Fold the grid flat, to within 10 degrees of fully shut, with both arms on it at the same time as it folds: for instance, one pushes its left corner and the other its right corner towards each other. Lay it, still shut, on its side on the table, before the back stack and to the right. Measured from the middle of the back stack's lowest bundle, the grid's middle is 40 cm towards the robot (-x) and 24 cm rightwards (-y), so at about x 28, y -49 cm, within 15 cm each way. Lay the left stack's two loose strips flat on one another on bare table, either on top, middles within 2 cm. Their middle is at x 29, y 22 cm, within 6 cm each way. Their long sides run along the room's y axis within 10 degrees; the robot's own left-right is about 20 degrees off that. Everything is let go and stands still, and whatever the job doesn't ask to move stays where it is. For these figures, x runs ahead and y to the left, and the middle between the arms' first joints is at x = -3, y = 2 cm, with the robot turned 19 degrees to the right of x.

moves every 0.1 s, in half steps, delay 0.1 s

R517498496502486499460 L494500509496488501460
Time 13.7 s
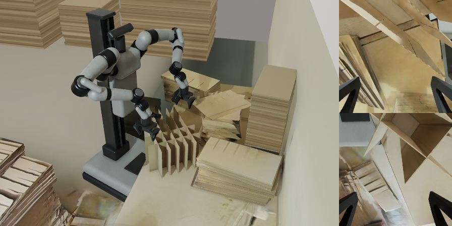C534 R470779599498600501582502443089e397689584 L522777675499600500416499555089e509690751

R529496490504474499460 L488498515488474501460
R551490478503458498462 L480500528484458501462
R566488473505448497482 L473502539481448503483e469476537
R573492473505444497500 L469510547481442503500e462460537
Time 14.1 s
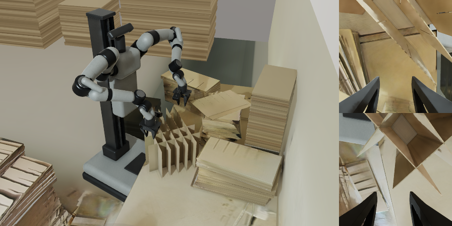C534 R479777598498600505595503468037e400689583 L518776679499599488405502531036e505688756

R570500475505444497500e545514492 L474510544481442503500
R568512479506442498500e552524492 L482512538478444500500
R569518478506442498500 L476520543479444502500
R562518481505452497500 L472522540483452504500
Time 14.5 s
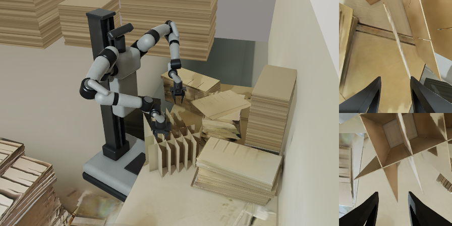C534 R494777593499600509600500510037e409693582 L512779686505596474400502490036e497681761

R544524490506462498500 L484516530487462502500
R526520492504474502500 L491510518490474499500
R519514489501482502500 L492510513493482500500
R508508494500490500500 L496504505496490501500
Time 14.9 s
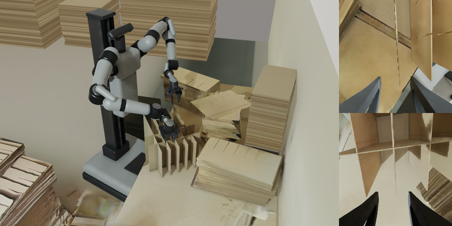C534 R501780592498599512595499530037e416698581 L510781691510594468404500471036e493677764

R499506496
R496506493
R496506493
R496504493
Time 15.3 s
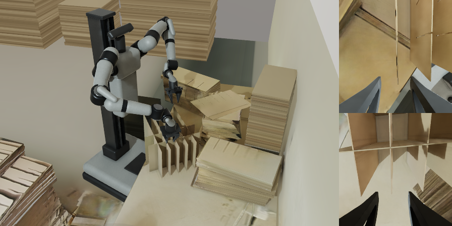C534 R502780592498599512595498531037e418699581 L509781691510594468405500469036e492677764

R496504493
R497504495
R497502495
R498502497
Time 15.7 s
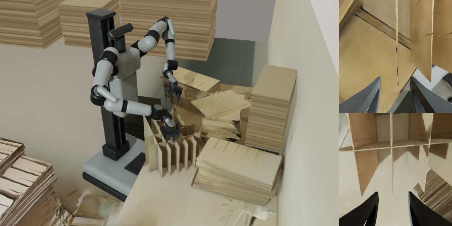C534 R501781592497599512595499532037e418700581 L510781691510594468405500469036e493677764

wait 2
R499522498 L497522499
R499544498 L494544502
R498558501501498502500 L489558502500498500500
R501558509 L488558503
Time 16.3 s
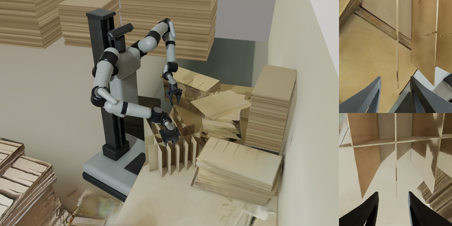C534 R500788590496599510595501531037e418703581 L509788692511594468406500467036e495681763

R502542511 L489542498
R501528509 L493530500
R504510507 L498514497
R503504505 L499506498e503498491
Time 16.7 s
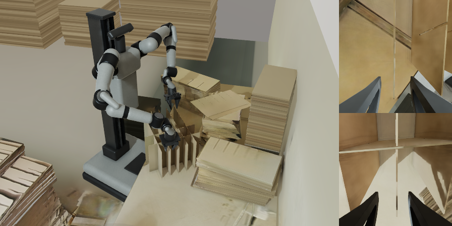C534 R500793590496599511595501532037e420706582 L508794692511594468406500467036e497686763

R502502506 Le502496492
R503502505 L511494491
R503500505 L516492484
R502502506 L501498494
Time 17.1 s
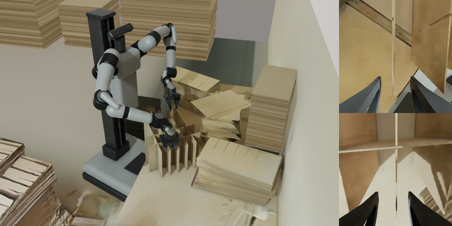C534 R501793590496599511595500532037e420707582 L508794693512594469406501467036e497686762

R502500503 L498500497
hold
hold
hold
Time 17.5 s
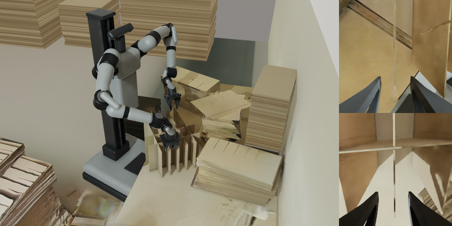C534 R501793590496599511595500532037e420707582 L507794692511594468405500467036e498686762

hold
R500500500500498500463 L500500500500500500463
R500500500500498500463 L500500500500500500463
R500500500500500500477 L500500500500500500478
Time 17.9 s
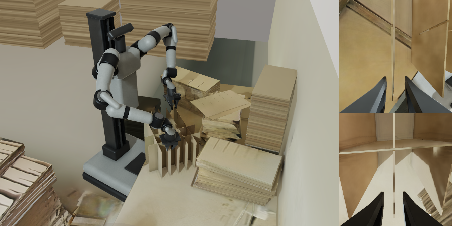C534 R501793591496599511594500533002e420707582 L507794692511594468405500467002e498686762

hold
hold
hold
hold
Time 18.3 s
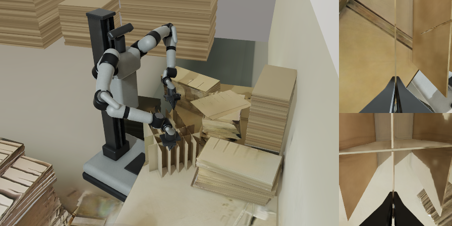C534 R501793591496599511594500533002e420706582 L507794692511594468405500467001e498686762

R476494504500504500499 L491494494500502500499
R453488509 L484488487500504500499
R439492509500508500499 L482490473500508500499
R443494502500512500499 L488494460500510500499
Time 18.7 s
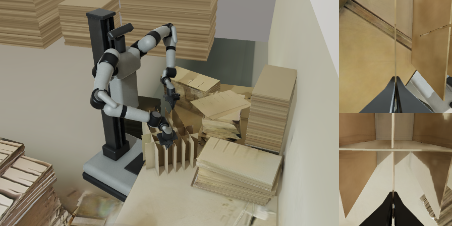C534 R494793593497599512595499531002e415704581 L505794690510594468405500469001e499687761

R452496500500514500499 L498496446500512500499
R460494500500514500499 L507496438500514500499e535524462
R473494499499514498499 L515496428499514498499e542524451
R477496498500516500499 L519494420499516498499
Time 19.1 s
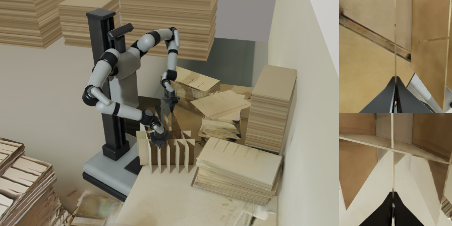C534 R486793594498599512597500522002e408700581 L505794679506594468402499478001e504693755

R486494497500516500499 L518494411499516498499
R489496495500516500499 L511496411499516498499
R498496494500516500499 L508498411499516498499
R504496492500516500499 L506496412500518500499
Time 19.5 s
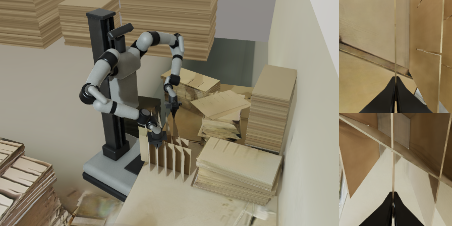C534 R484793592499599511599500512002e406698581 L507794663503594467401499489001e512700744

R511496491500516500499 L506496415500518500499
R517496489500516500499 L503496418498516501499
R522498486502516499499 L498496425498516501499
R526496485502516499499 L496494428500516500499
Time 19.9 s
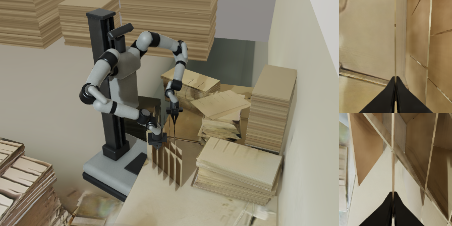C534 R486793589500599511600500501002e406698581 L508794648499594467400499500001e517706733

R524496486502516499499 L490494437500514500499
R524498489502514499499 L486496447499514498499
R519500489502512499499 L486500457499512498499
R516500492502510499499 L485500462500512500499
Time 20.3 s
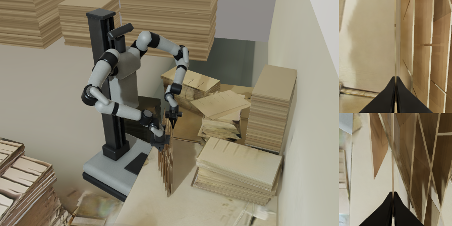C534 R490793586502599511600499491002e408700581 L505794637496594467400499509001e518710724

R511504495503510501499 L486502471500510500499
R512506497502508499499 L487504477500508500499
R509504503 L493504486
R503502508 L497502492
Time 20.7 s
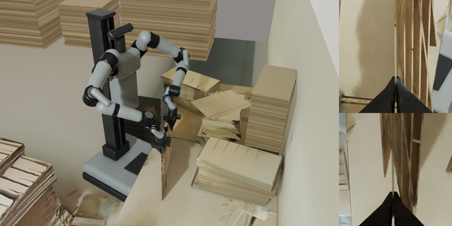C534 R491793583502599510599499485002e409701581 L504794633495594468401500514001e519711720

R502502513 L498498494
R502502513 L498498494
R503502512 L498498494
R503502512 L497498495
R501502512 L497498495
R501502512 L498498494
R502500511 L498498494
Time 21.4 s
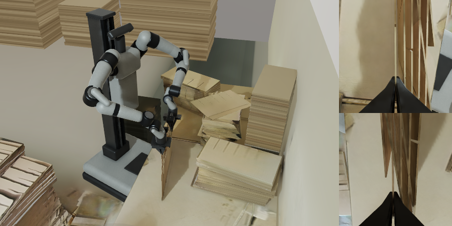C534 R491793583502599510599499484002e409701581 L504794633495594468401500514001e519711719

R503500508 L498500497
R503500508 L498500497
R501490509503498501514 L498498497
R502480506503498501507 L498498494
R503458505502498499505 L499498496
R498444494 L498500497
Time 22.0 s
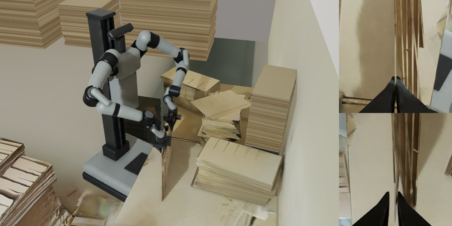C534 R491792586502599513599500486008e409700581 L504794633495594468401499515001e519711719

R499456488
R497480478494502502500
R492496477495504503500
R493498478497504502500
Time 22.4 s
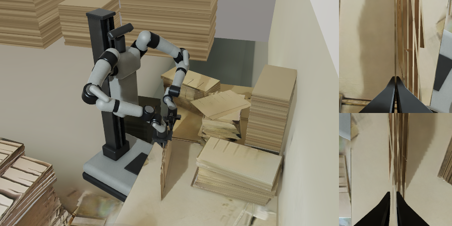C534 R493786588503599514599499488008e408698581 L503794633495594468401499515001e519711719

R492498477496504501500
R492498477494504502500
R494498480
R499498488
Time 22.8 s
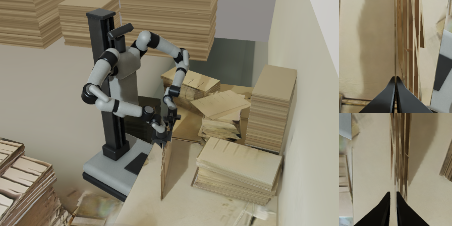C534 R492786586503599513599499486008e408697581 L503794633495594467401499515001e519711719

R499498491
R498500494
R498500497
R499498498500500500540 L500492500500500500514
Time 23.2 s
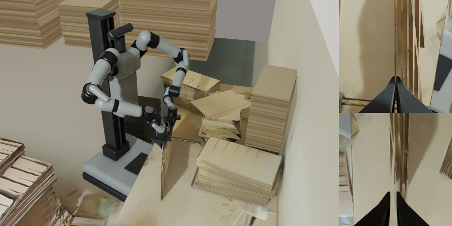C534 R492786586503599512599499486008e408697581 L503794633495594467401499515001e519711719

R501496497500500500540 L500484500500500500507
R503498508500500500540 L502454503500500500505
R504498517500500500525 L504428509
R512496547493498500513 L517416551501520497500
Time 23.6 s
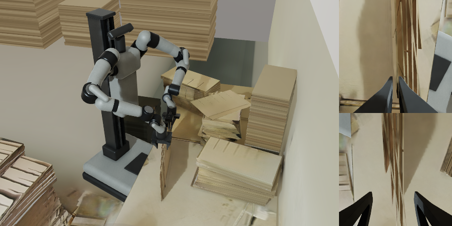C534 R492785585503599511599499484061e409697581 L502787632492594466401498516007e518705723

R517498575485498503500 L524420590502540496500
R526500600482494502500 L534430619506556494500
R531498602483494499500 L534428617501564494500
R525512577488496501500 L531428609501570494500
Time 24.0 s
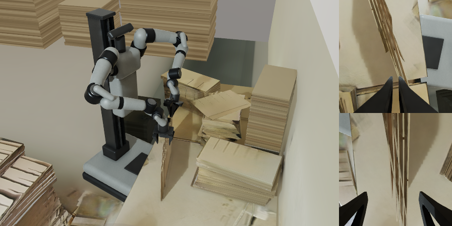C534 R494786599500600498599500484064e414699582 L504772650479593471415498553007e512686738

R518526555493496500500 L531432604501568494500
R508542526 L525444584502564496500
R502554513 L520456570502558496500
R498548508 L517472547501542497500
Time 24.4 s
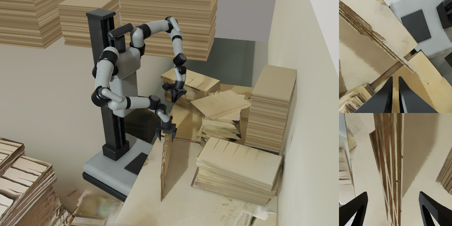C534 R496792604500600494599499484064e420703583 L507761667469594483452500588007e500672752

R501534512 L514480532501526497500
R503516512 L513488513501510497500
R504508509 L511492505
R504504509 L508496502
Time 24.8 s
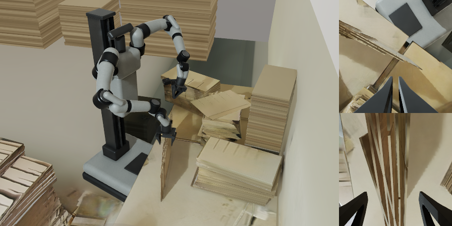C534 R496796605499600494599500484064e421706583 L507759671467594488463499593007e498671754

R504504509 L508496502
R503504508 L507496500
R502504506 L507496500
R501502504 L506498501
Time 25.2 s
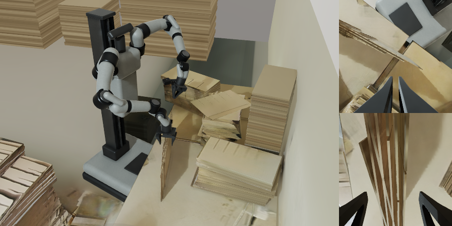C534 R496796605500600494599500485064e421706583 L508759671468594488463499593007e498671754

L506500501
hold
hold
hold
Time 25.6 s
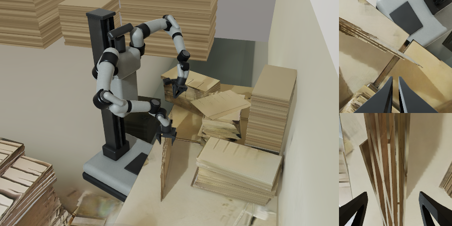C534 R496796606500600494599500485064e421706583 L508759671468594487462500593007e498671754

hold
R500500500500500500460 L505496504499506498540
R500500500500500500460 L512492511499512498540
R500500500500500500460 L524486522498524494540
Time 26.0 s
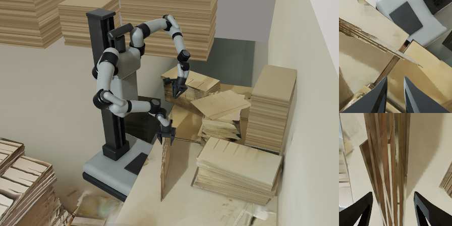C534 R496796606500600494599500485031e421706583 L509758672467594488466500594041e497670754

R500500500500500500469 L534484530498530489540
R494492492501502497479 L537480533499534488537
R489482481500502493480 L538480535499534488521
R480480451497504481480 L538478532497536488507
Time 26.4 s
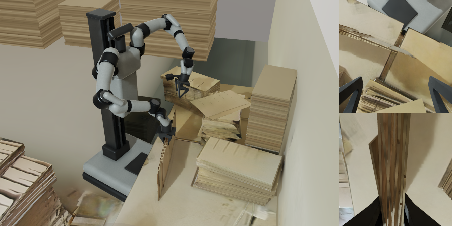C534 R496796605502600495599497486020e418705583 L516754677472596494488503599088e496669755

R469484425494508473490 L538480535498536489500
R458494401492512467490 L538480535498534489500
R456500395492514462490 L538482535498534489500
R454506391492514459490 L536482536499536488500
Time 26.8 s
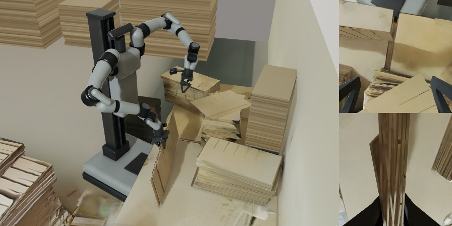C534 R490795589525596489595473482020e404700582 L524749684479598497514506599089e496669756

R454512391492512459490 L536482536499536488500
R456520395490512459490 L535482534498536489500
R457524392486514461490 L535482532499534491500
R464526406488512464490 L534484530497534492500
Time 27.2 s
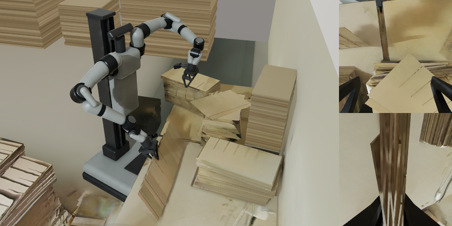C534 R482799570551584481581445479020e394700583 L532744691488599501539504592089e497668755

R473528412491510465490 L533484528497536492500
R481526421491510468490 L530484528497536492500
R484528429491510472490 L530484528497536492500
R497526459496506479490 L526488528497532492500
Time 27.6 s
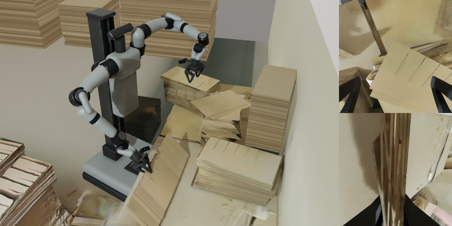C534 R475806554565570471567429478020e392705583 L540739696496600500561502579089e498669755

R506520477497504485490 L522492529498528494500
R508510483497502492490 L508498523502522499500
R504504485498502494490 L505502518501516502500
R502500489e491512501 L499504510501510502500
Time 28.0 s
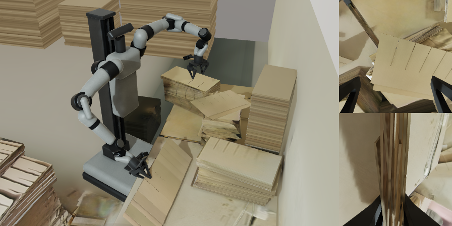C534 R476809551570565470561424478020e393711583 L545737700501600499573500569089e499671756

R503498493e491508501 L494506506
R502496499 L491508504
R499494496 L492506503
R501494494 L493504504
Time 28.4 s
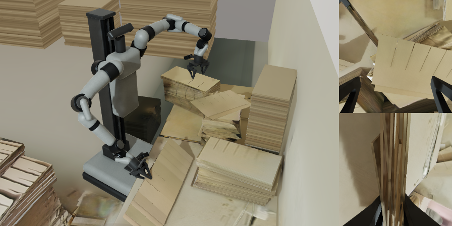C534 R477810551571563470559423478020e393713584 L545737701501600499573500568089e500672757

R501496494 L492504503
R502494496 L494504502
R501498497 L496502501
hold
R496514501500498500540
